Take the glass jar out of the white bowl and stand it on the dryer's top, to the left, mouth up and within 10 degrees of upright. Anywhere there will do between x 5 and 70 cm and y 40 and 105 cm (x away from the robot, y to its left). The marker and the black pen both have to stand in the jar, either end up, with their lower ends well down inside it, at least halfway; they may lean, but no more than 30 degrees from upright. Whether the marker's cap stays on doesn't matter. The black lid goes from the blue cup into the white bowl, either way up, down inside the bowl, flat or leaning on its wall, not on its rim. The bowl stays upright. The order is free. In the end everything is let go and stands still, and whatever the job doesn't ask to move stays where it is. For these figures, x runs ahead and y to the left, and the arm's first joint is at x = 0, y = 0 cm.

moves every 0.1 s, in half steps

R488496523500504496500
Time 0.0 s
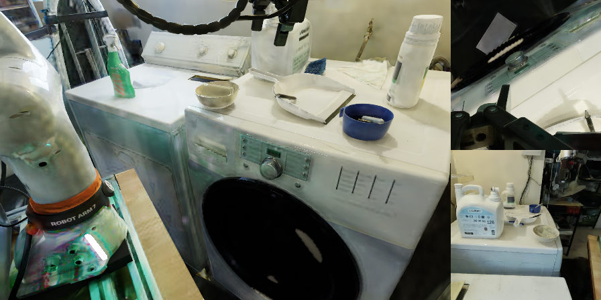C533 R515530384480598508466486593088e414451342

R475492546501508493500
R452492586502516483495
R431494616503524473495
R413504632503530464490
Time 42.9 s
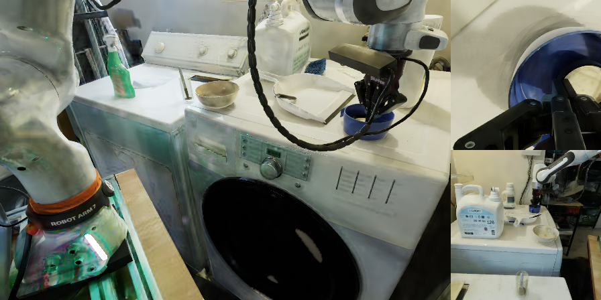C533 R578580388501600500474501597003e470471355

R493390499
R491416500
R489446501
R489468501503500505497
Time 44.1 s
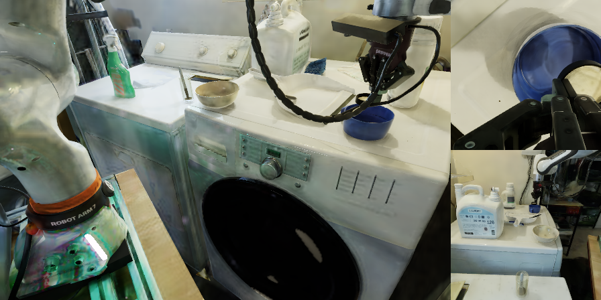C533 R578568388500600500475500597003e466468355

R499504498
R499504498
R501504497
R501504497
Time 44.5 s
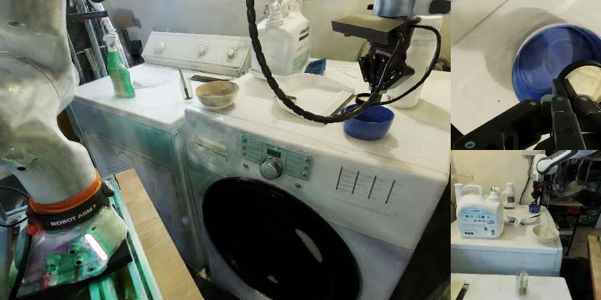C533 R577568388500600500474500597003e466468355

R501504497
R500504500
R500504500
R500504500
R476494515
R452482529
R454480528
R437470535
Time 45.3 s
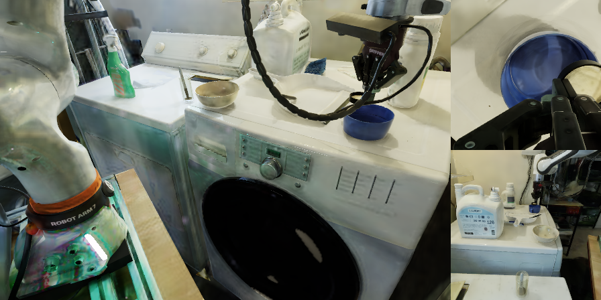C533 R574567391499600501473499596003e464466356

R425466539
R413464546
R425470537
R420472537496506497497
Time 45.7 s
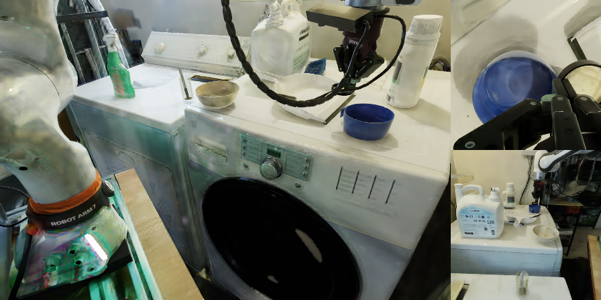C533 R565563397499600501471499596003e457462357

R417474536498506496497
R411476542499506498497
R425478534498506496497
R424478535498506496497
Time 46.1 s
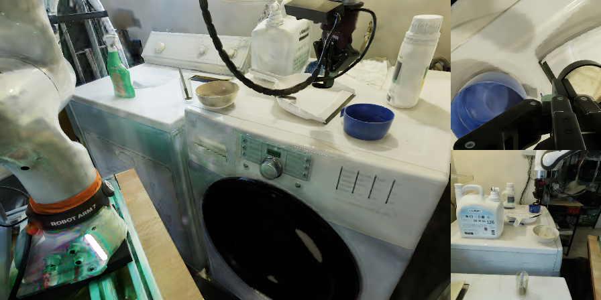C533 R554560404498600501471499596003e450459357

R420480537498506496497
R412480544498506496497
R427484533497506495497
R425484534499508494497
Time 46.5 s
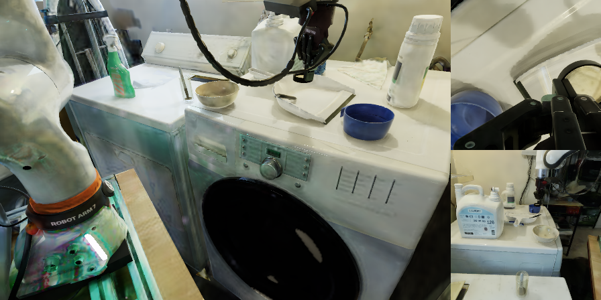C533 R544558410498600500471499596003e443456358

R422484536499508494497
R416484542499508494497
R431488536499506494497
R429488537499506494497
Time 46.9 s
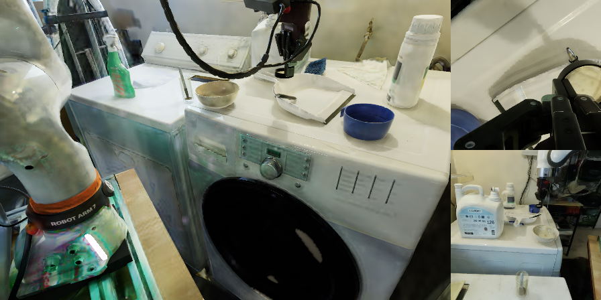C533 R533557416497600500471500596003e436454358

R425490539499506494497
R418492543501506493497
R432494535501506493497
R431494536501506493497
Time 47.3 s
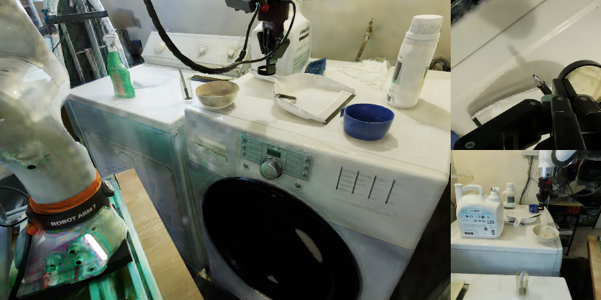C533 R523556422497600500471500596003e430453358

R429496537501508493497
R421500543501508493497
R437500535501508493497
R435504536501506493497
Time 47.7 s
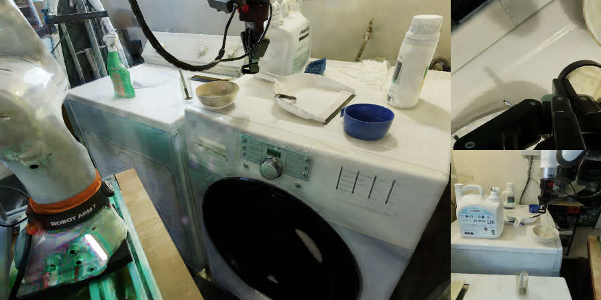C533 R512557429497600499471500596003e424452358

R432506538501506493497
R423510543501506493497
R437508535501506493497
R437516535501506493497
